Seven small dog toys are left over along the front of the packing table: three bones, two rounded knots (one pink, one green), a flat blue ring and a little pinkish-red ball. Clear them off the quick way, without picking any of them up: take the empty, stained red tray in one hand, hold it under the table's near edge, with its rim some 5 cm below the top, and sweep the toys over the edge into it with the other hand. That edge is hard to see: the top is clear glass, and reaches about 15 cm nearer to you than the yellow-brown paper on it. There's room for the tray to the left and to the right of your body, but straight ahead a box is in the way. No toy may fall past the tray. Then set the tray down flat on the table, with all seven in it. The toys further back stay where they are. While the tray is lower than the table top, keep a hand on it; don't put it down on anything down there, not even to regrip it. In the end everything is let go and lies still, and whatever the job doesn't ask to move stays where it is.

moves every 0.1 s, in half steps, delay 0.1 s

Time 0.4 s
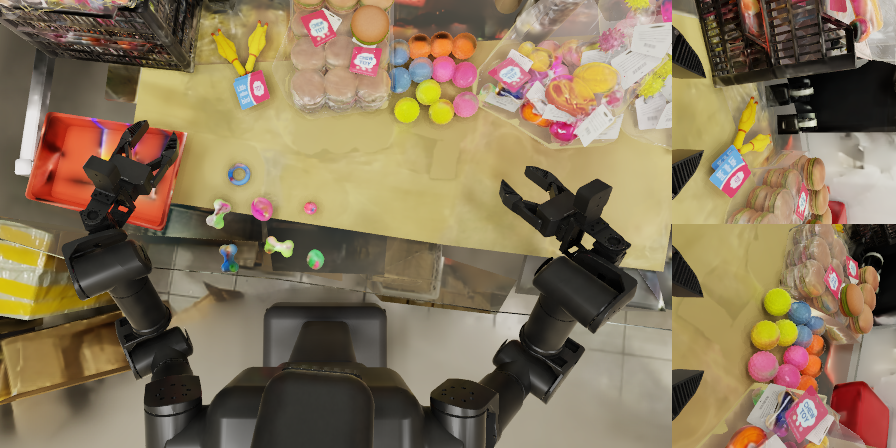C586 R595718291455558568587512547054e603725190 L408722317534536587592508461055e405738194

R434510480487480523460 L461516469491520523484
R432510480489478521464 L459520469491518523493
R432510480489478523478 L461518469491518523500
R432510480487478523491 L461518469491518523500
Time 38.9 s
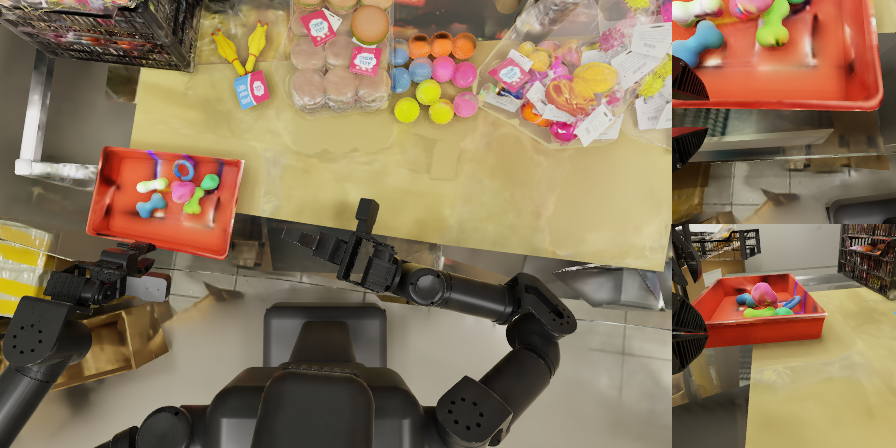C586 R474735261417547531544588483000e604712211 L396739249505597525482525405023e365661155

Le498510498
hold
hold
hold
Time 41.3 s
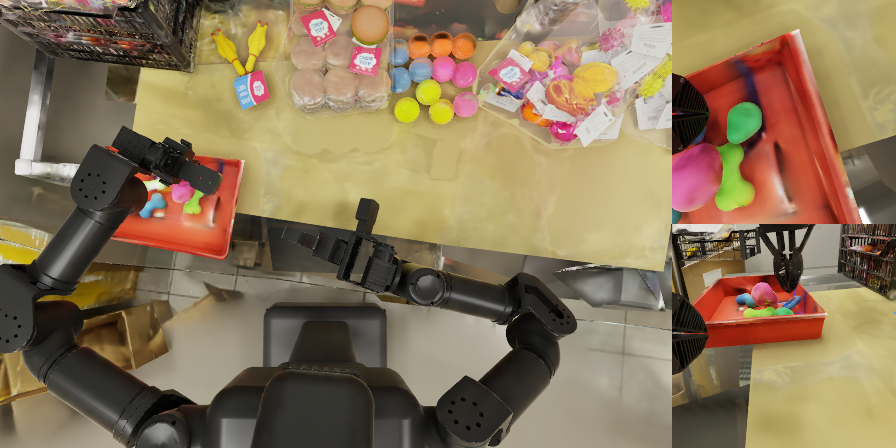C586 R474735261417547531544588483000e604712211 L419746298502600504453504412000e376683219

L474514463e476482467
L466508448
L466502446
L472500448
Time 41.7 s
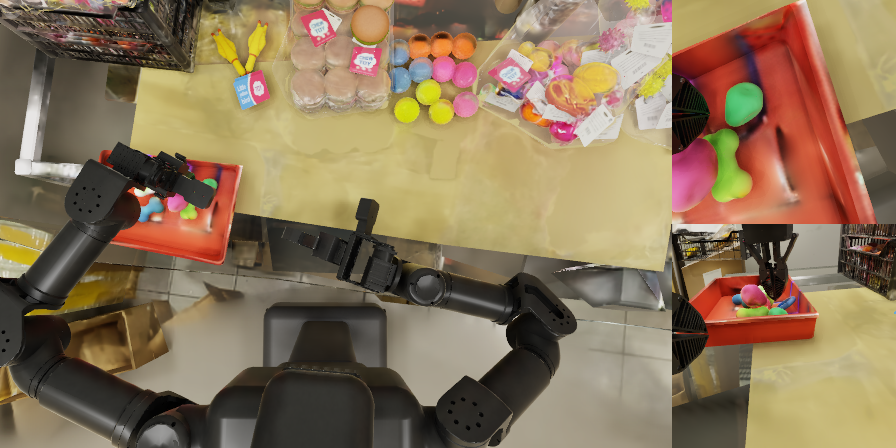C586 R474735261417547531544588483000e604712211 L414749290502600504453504412000e372681212

L478456461
L485414472
L493414493
L494442499
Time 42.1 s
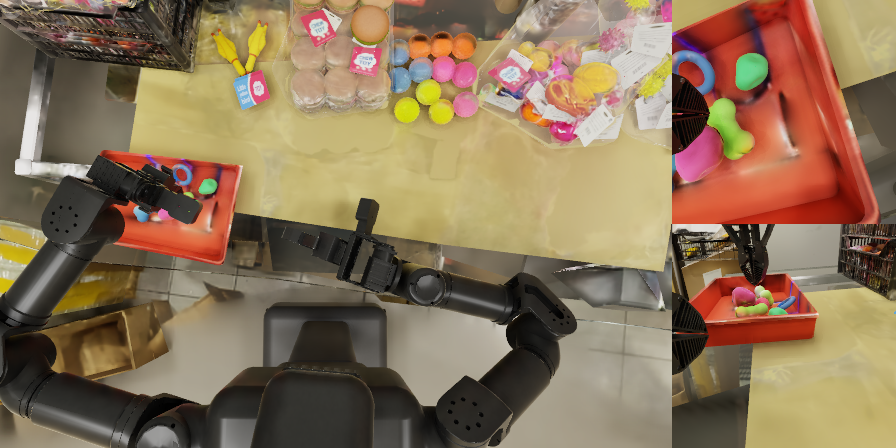C586 R474735261417547531544588483000e604712211 L410739283502600502453503412000e368678205

L496474498
L498488502e500486500
Le500488502
L496498500
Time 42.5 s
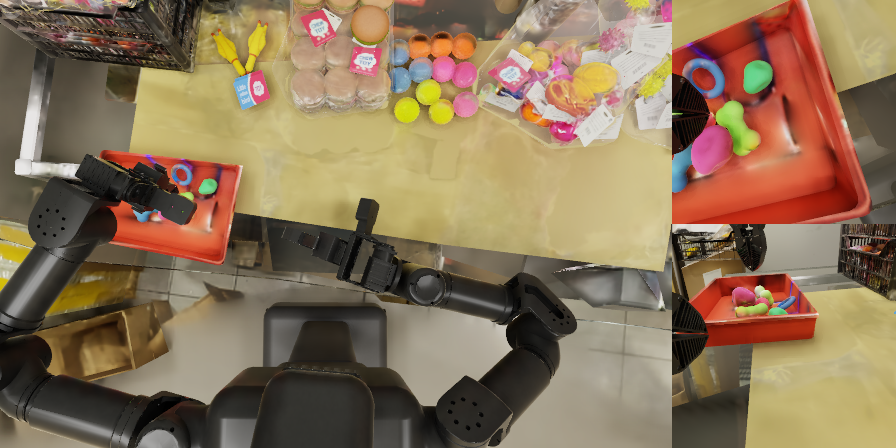C586 R474735261417547531544588483000e604712211 L410734283502600503453504412000e367676205

hold
hold
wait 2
L485492474500502502540
L474486449500502502540
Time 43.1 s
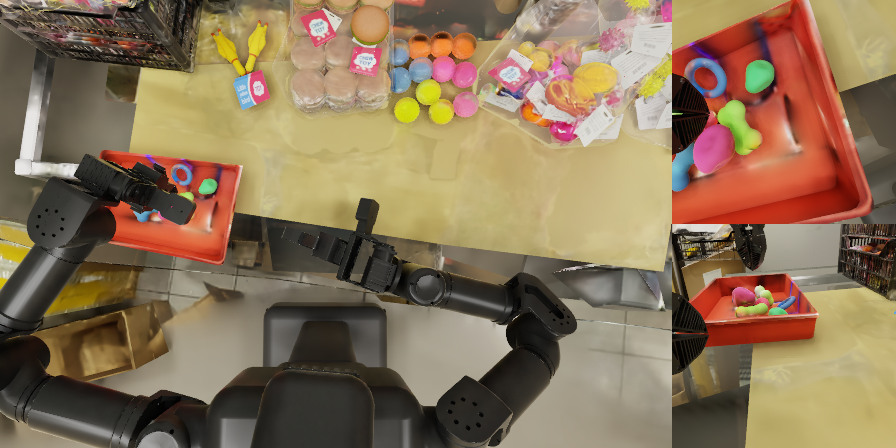C586 R474735261417547531544588483000e604712211 L409734282502600503453504412003e367675203

L469482440500500500534
L471480440500500500515
L469480440
L472480444
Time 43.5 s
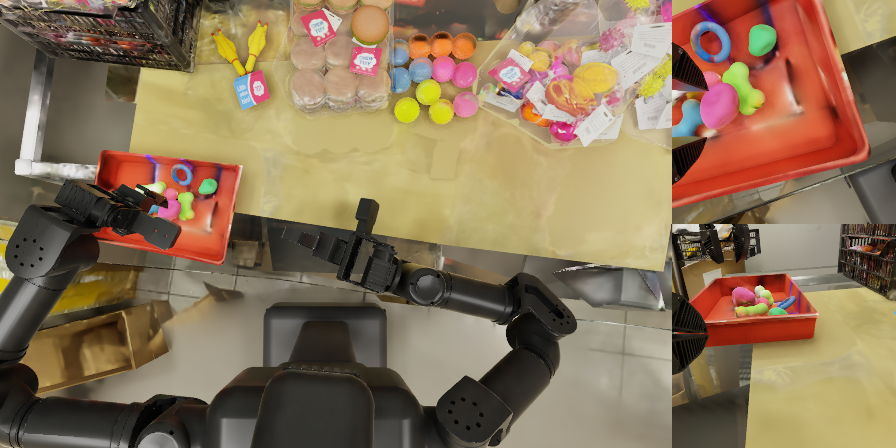C586 R474735261417547531544588483000e604712211 L403731270501600502453503412039e363674192

L482486466
L487490472
L487490470
L485490472
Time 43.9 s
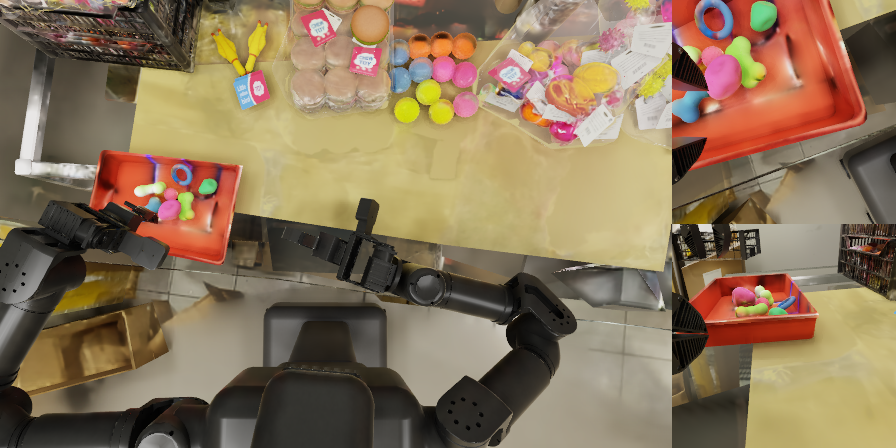C586 R474735261417547531544588483000e604712211 L399728262501600502453503412039e362673182

L488490480
L490492483
L493494487
L493494487
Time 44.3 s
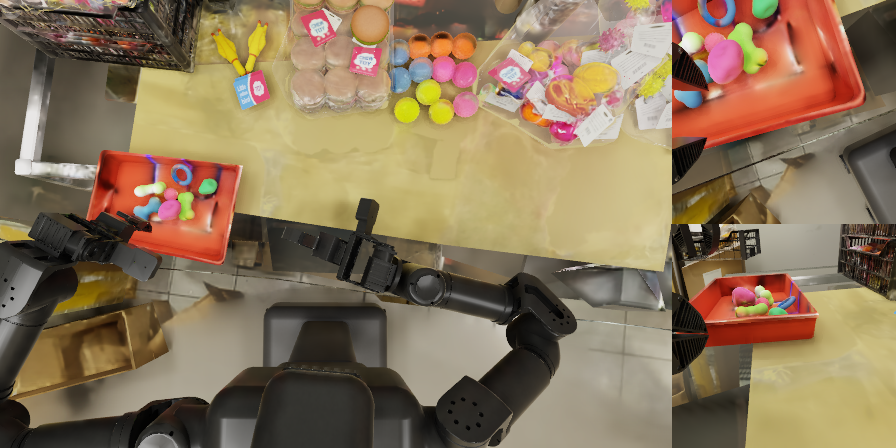C586 R474735261417547531544588483000e604712211 L397727257501600503453503412039e362673177

L493494487
L493494487
L495494489
L496496496
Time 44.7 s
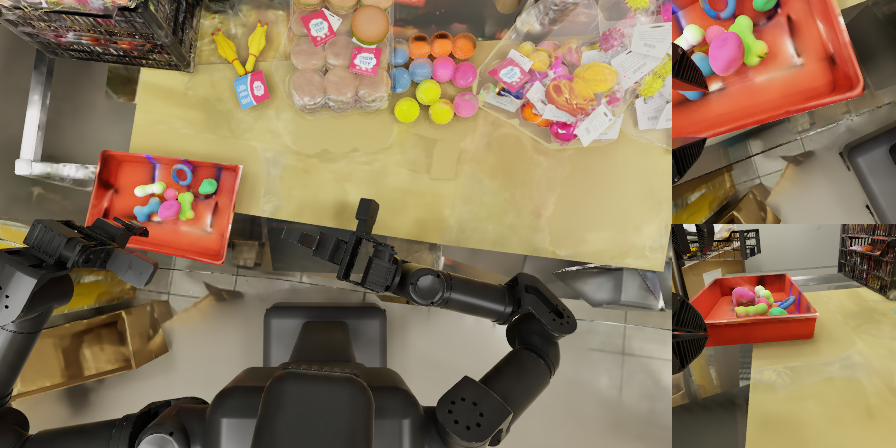C586 R474735261417547531544588483000e604712211 L396726255501600502453503412039e361673174

hold
hold
hold
hold
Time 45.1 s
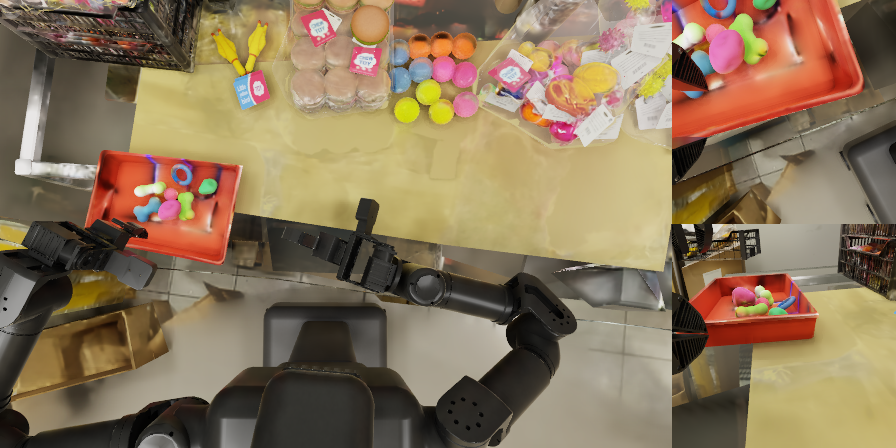C586 R474735261417547531544588483000e604712211 L395726254501600503452503412039e362673174

hold
hold
hold
hold
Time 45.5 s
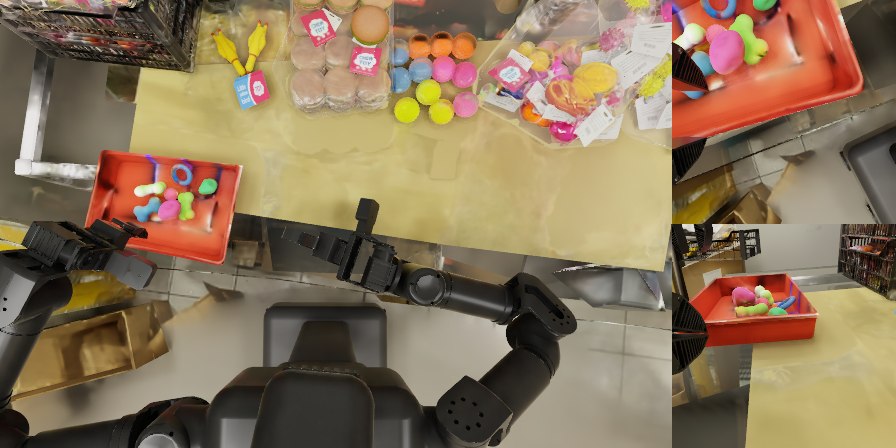C586 R474735261417547531544588483000e604712211 L395726254501600503452503412039e362673174

hold
hold
hold
hold
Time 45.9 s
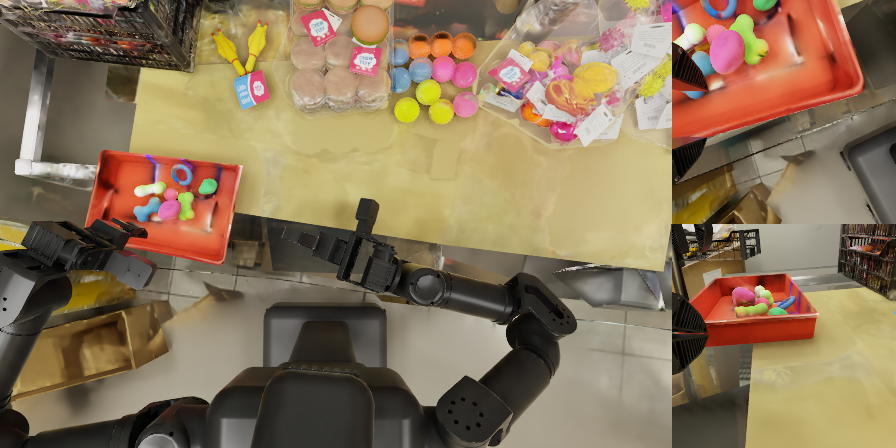C586 R474735261417547531544588483000e604712211 L395726254501600503452503412039e362673174

hold
hold
hold
hold
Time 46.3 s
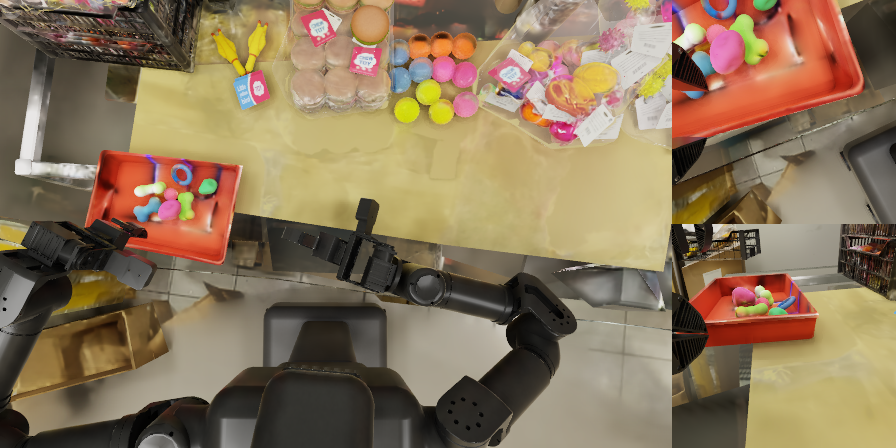C586 R474735261417547531544588483000e604712211 L395726254501600503452503412039e362673174

done
